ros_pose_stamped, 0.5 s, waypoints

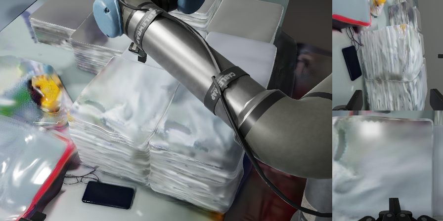R 474 -636 360, 11 0 -99, 0 -100 0, 0. L 475 -143 309, 12 -90 -42, -9 -43 90, 88. Camera 151 0 971, 24 -60 -76, -93 -37 0
right_pose: {position: {x: 0.4745, y: -0.6359, z: 0.3599}, orientation: {x: -0.998, y: 0.000, z: -0.056, w: 0.001}}
right_gripper: {position: 0.0000}
left_pose: {position: {x: 0.4754, y: -0.1430, z: 0.3095}, orientation: {x: 0.843, y: -0.003, z: 0.076, w: 0.533}}
left_gripper: {position: 0.0876}

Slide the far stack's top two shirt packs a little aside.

right_pose: {position: {x: 0.5079, y: -0.7461, z: 0.3126}, orientation: {x: -1.000, y: 0.003, z: -0.001, w: 0.001}}
right_gripper: {position: 0.0002}
left_pose: {position: {x: 0.5124, y: -0.3051, z: 0.2688}, orientation: {x: 0.726, y: -0.003, z: 0.008, w: 0.688}}
